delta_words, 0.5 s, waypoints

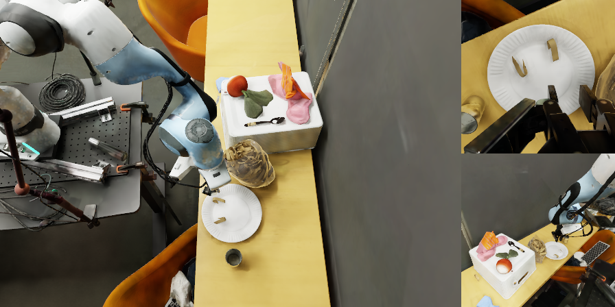R -44 1011 388, 10 99 -3, 36 -1 93, 30. Camera 1190, 0 89 45, 100 0 0

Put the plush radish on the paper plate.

R up 80 away 120 tipaway 1 cw 10 tipleft 3 open 1
